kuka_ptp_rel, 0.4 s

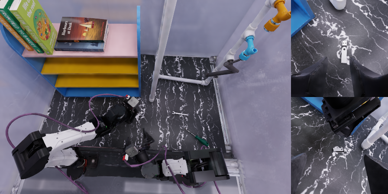R joints 98 91 21 70 71 -27, 126 -2 138, 89 46 0, 41 -80 44, 96. L joints -50 79 39 9 -9 -5, 264 21 106, 65 -56 -51, -65 -76 0, 39. Camera -28 -41 903, 44 0 -90, 4 -100 2

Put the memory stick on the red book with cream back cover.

R: GRIP(96.0)
L: PTP_REL {A1 -0.28, A2 1.90, A3 -1.05, A4 2.68, A5 0.11, A6 -0.07}
L: GRIP(38.3)
